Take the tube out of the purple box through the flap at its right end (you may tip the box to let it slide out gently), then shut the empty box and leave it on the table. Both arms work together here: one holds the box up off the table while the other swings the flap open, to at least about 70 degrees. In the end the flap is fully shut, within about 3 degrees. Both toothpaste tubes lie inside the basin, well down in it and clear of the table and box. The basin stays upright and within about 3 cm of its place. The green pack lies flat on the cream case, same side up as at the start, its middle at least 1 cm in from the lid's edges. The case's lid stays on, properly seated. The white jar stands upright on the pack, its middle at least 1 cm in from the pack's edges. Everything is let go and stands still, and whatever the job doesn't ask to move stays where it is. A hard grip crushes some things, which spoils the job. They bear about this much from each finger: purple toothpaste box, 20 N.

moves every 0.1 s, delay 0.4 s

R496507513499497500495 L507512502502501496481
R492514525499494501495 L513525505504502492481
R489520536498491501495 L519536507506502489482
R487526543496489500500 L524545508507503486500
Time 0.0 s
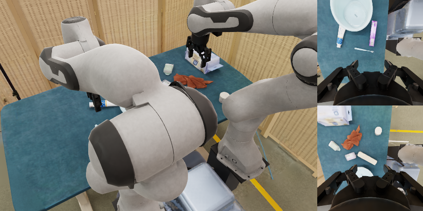C546 R543662474499600501551501414085e603578373 L437664408499600496550498414085e497579309

R486529547494489500500 L526549509507503485500
R484530548494489499500 L525549509507503485500
R483530548494488500500 L525549510507503485500
R481530547495488500500 L524549510507503485500
R481528545495488501500 L524548510506503485500
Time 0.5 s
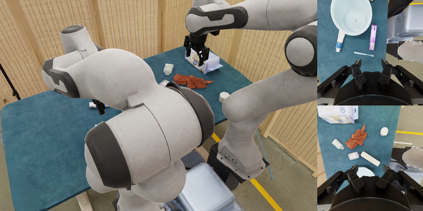C546 R541666482496600502558504418080e600575380 L441671410506600502549499413066e495578308

R481528545495489501500 L523548510506503485500
R480528545495489502500 L523549510506503486500
R480528544495489502500 L521549509506503486500
R479529544495489502500 L521550508505503486500
R479530545495489502500 L520551507505503487500
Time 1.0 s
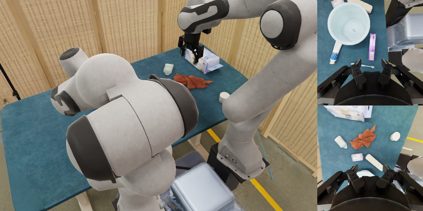C546 R537675498496600497568501427080e590570400 L449686412523597511545499411066e488576312

R479530544495489502500 L518551507505503488500
R480531545496489503500 L516552506504503488500
R480532546496489503500 L515553505504503488500
R481531545496490503500 L512553505503503489500
R482532546496490502500 L504540505501502494500
